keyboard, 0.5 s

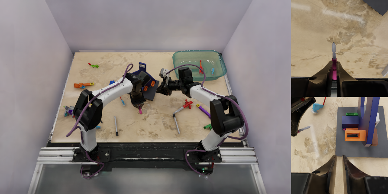R 76 833 509, -88 41 23, 28 7 96, 13. L -34 872 419, 6 99 10, 97 -8 22, 7. Camera 954, 0 87 48, 100 0 0

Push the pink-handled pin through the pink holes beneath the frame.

R> a29 r5 s61 k2 e8 l8 z24 L> a16 f2 w8 k4 q12 l2 x7
